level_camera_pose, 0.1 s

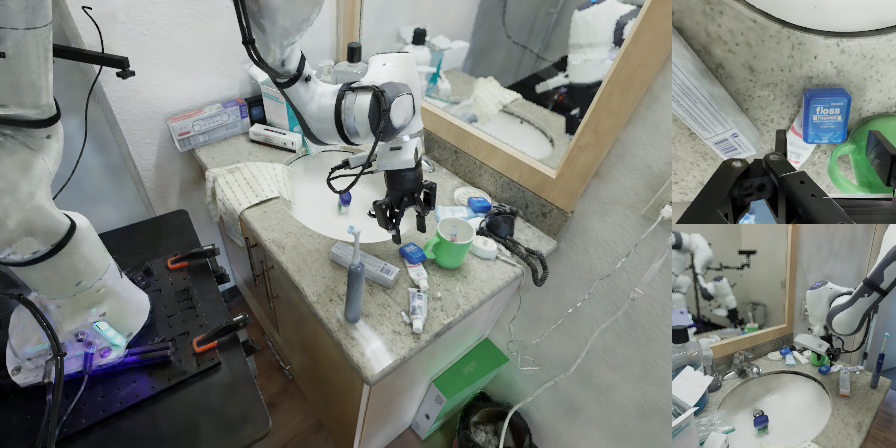R 163 545 533, 20 93 -30, 86 -2 51, 62. Camera 606, 1 70 72, 100 -2 0
R541636383520593470586498551062

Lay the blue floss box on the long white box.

R541638385517594471586500552062
